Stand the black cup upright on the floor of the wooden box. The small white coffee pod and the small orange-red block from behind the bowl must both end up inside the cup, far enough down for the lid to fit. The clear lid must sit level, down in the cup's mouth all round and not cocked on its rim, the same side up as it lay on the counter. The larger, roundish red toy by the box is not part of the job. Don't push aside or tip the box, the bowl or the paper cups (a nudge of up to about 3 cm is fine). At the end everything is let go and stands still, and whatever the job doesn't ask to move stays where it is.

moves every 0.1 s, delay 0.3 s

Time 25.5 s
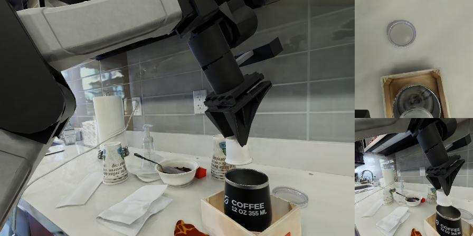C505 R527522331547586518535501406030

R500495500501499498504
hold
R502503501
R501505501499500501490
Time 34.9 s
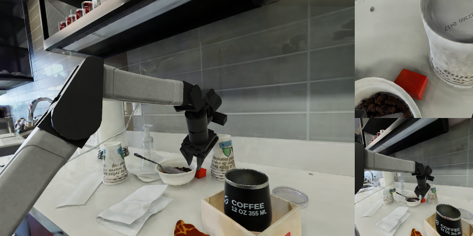C505 R511555388513579561575532443033

R505504495499503502500
R505500496500503502500
R505498496500503502500
R505497496500503501500
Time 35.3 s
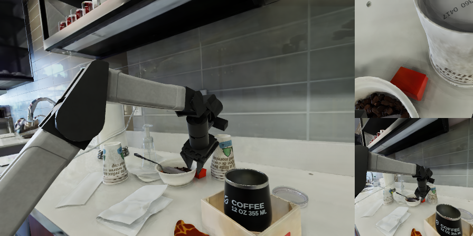C505 R510558388511579560574534442033

R506496496501504501500
R506495497501503500500
R505495497
R503495499
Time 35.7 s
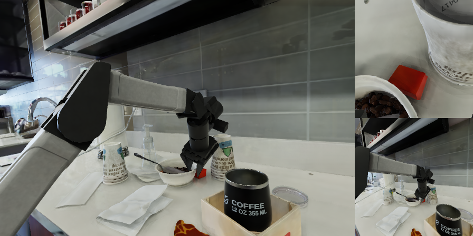C505 R510559388510580559574534442033

R501495500
R501495501
R501496501
R501495501
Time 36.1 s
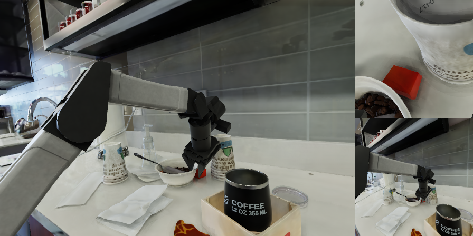C505 R511559387510580559572535440033

R501496501
R501496501
R501496501
R501496501
R501496501
R500497500
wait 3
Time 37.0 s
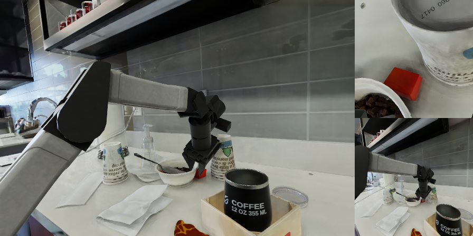C505 R512558388511580560572535440033

R499500499500500500467
R499500499500500500467
R499500499500500500481
R500500499499501500494
R500500499499501500494
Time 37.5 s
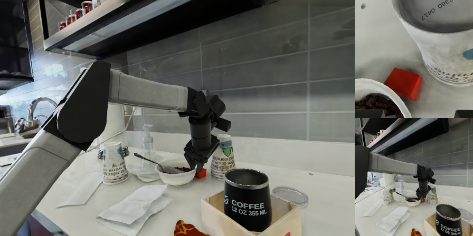C505 R512558388511579560572535440013

R500500499499501500494
R498500498
R495499496
R490498496500500500494
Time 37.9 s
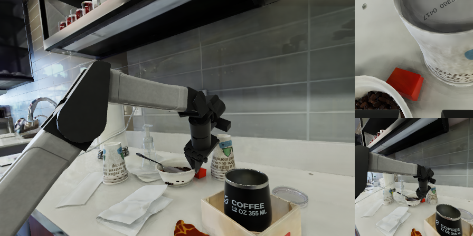C505 R511558388511579560572535441007

R486497497
R485498497
R486498496
R486499497
R486499498
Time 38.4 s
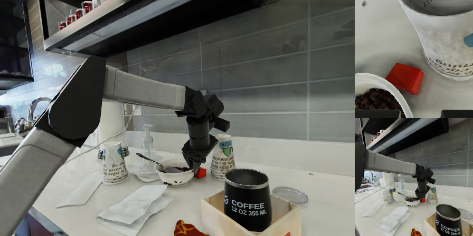C505 R510558386511579560572535440006

R488500500
R490500502
R491500503
R491500503
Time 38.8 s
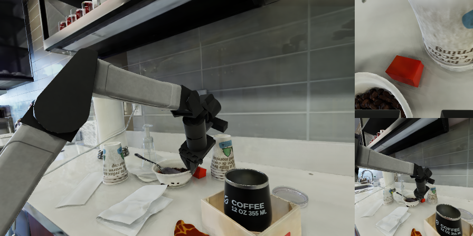C505 R508558384512580559571535439006

R491500503
R492500504
R493500504
R495499502
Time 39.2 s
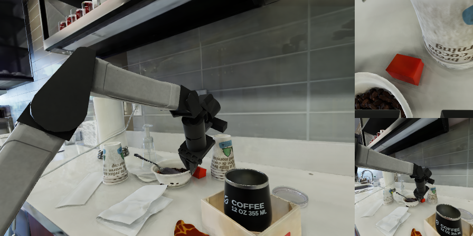C505 R507558384512580559571535439006

R498499501
hold
hold
hold
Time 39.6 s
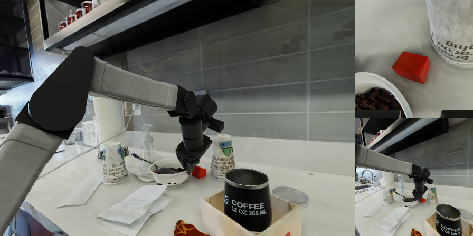C505 R505558385511580559572535440006

hold
R500499500500499500526
R500499500500499500526
R501499500500499500522
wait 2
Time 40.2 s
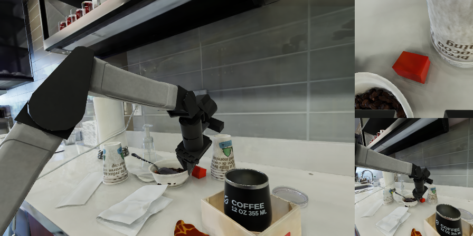C505 R505558385511580559572535440020

hold
R501499501
R502499502
R502493501501500499500
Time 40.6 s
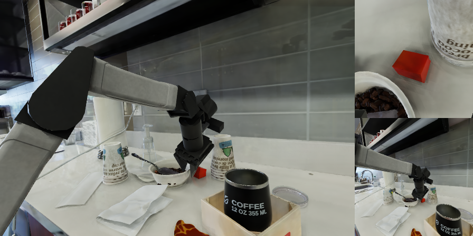C505 R505558384511580559572535440032

R502489501502500498500
R503479499504501496500
R504467497506501495500
R501462501505505492500
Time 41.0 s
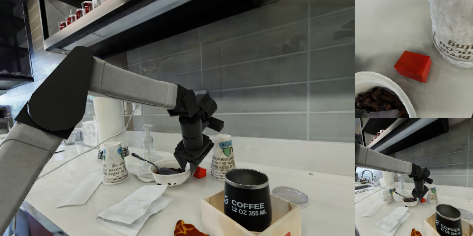C505 R505557385511580559572535440032

R497463507503508491500
R498473512497517490500
R497483518492524489500
R500490519489529488523
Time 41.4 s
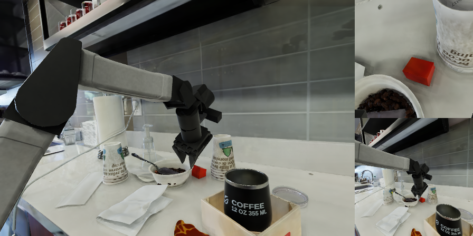C505 R505549385515577562573534441032

R504495516488533488523
R510505514488535487512
R513519512487536488500
R512528507487531491500
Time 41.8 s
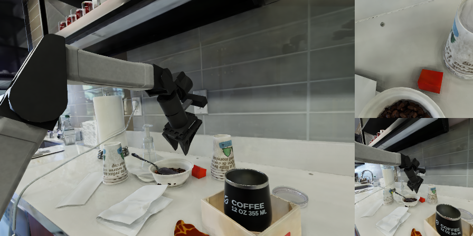C505 R500540392533577555567522429051

R512526505490526493500
R513518501494519494500
R513513500498513496500
R510512499498509498500
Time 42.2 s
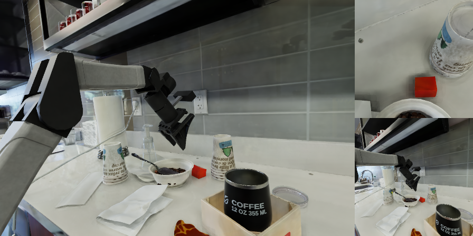C505 R499540397553578534548506413056

R507514500498506499500
R506515501498505500500
R505517501498504500500
R504516501498503500500
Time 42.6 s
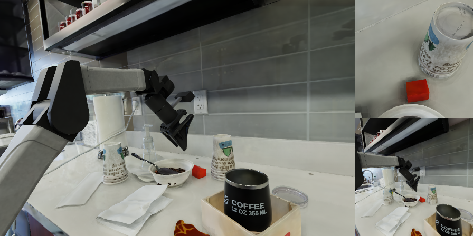C505 R501540397559576527539502408056

R503511501
R500508499
R500506499
R499504499
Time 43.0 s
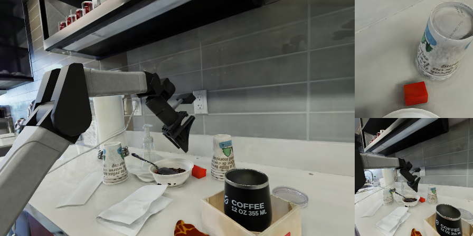C505 R502542398561576525536502407056

R499504499
R499504499
R499502499
hold
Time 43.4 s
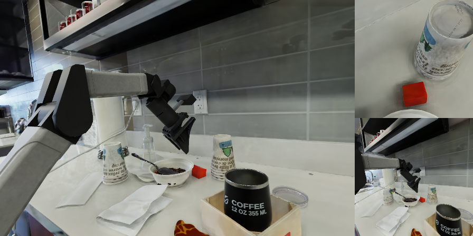C505 R503543398561576524535501406056

hold
R505502500
R511504501501501499500
R521510506503502497500
R527516510503502496500
R531524507501503497500
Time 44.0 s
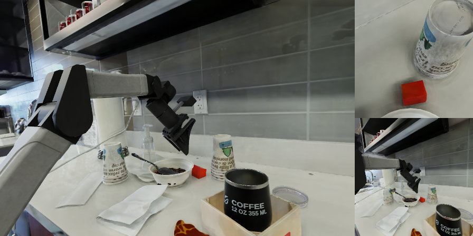C505 R503544398561576524535501406056

R533527504500503497500
R528522501499503497500
R521515499498502498500
R516512498
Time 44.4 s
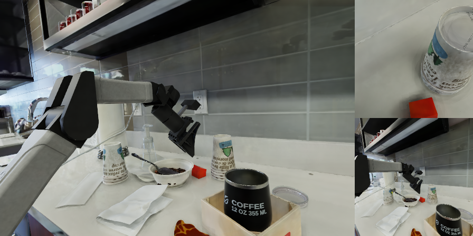C505 R509549403564572527534505406056

R515510500
R516507501
R515506499500500498500
R513509497
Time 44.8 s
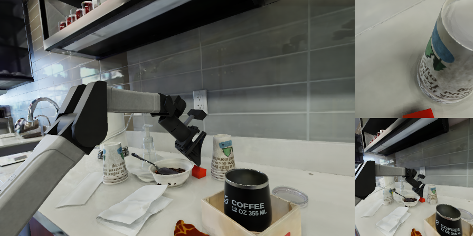C505 R513557404565572524532503405056

R511514495497500500500
R509514495496500501500
R508512494496500501500
R508507495
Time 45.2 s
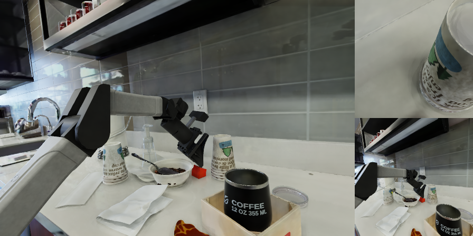C505 R515559406566571526532505405056

R507507495
R507507496
R507507495
R507507495
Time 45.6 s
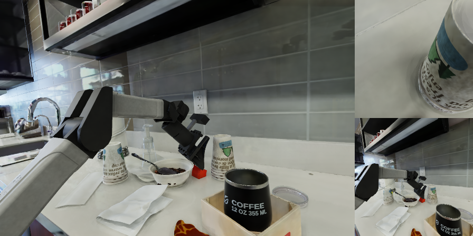C505 R516561405566571524532503405056

R507507495
R507507495
R506506496
R503503498
R501493502
R499490503
R499490504
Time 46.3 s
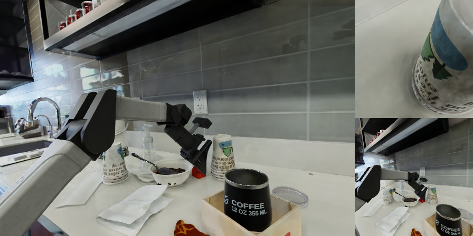C505 R518565404565573522531501405056

R499492503
R500492503
R499493502
R499493502
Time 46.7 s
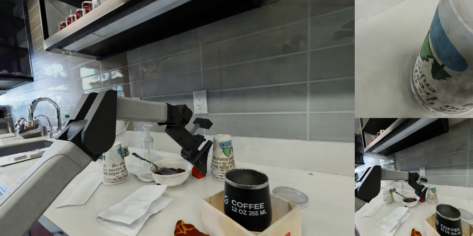C505 R518565403565573522532500405056

R499494502
R500494501
R500495501
R500496500
R500496500
R500496500
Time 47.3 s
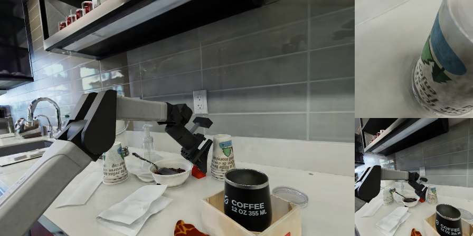C505 R518564404565573523532501405056

R500496500
R500496500
R500496500
R500496500
R500496500
R500497500
R500497500
R500497500501500500470
R500497500501500500470
R500497500500500500485
R500499500500500500492
R500500500500500500492
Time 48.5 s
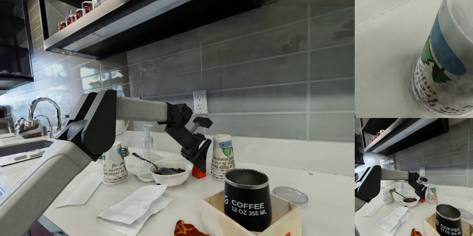C505 R518564404565572523532501405038

R500500500500500500492
R500494500501500499490
R500488500502500499490
R500470500505500497490
R499455499507500495490
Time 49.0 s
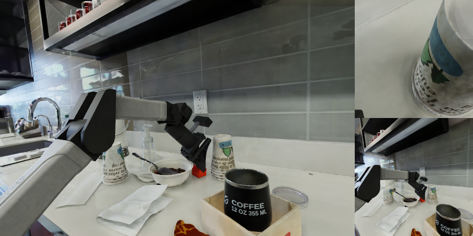C505 R518563404565572523532501405035

R498440495509500493490
R497433490509500493490
R497442474504499496490
R496458459499498500490
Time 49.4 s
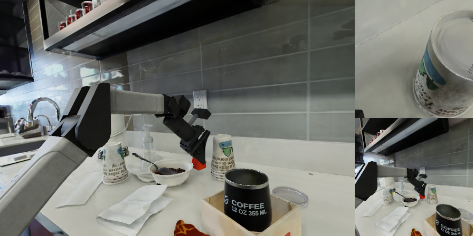C505 R518553404568568527532505405035

R498473444493498504490
R502481434490497507500
R509492429489497509500
R513500428489495510500
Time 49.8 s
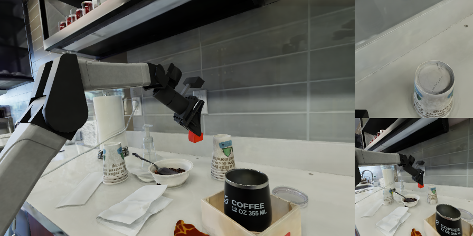C505 R515527397572561534534512407031

R517511427488495511506
R518519428488495513500
R518524429489495514500
R517525430490495514500
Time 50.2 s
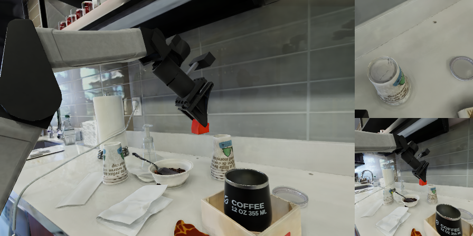C505 R518518371567568529533507406031

R514523437492495513500
R511520444493495512500
R507516463495495509500
R506512477497495506500
